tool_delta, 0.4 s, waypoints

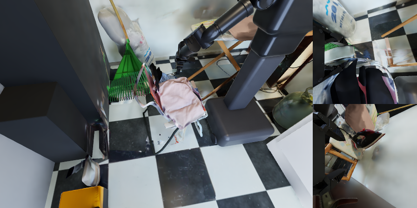R 1224 458 1252, -49 58 65, 78 -3 62, 94. L 182 989 1107, -9 97 21, 0 21 -98, 54. Camera 651, -1 81 59, 100 1 0

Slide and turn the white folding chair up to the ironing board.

R500500500500500500501 L512478499503502504453
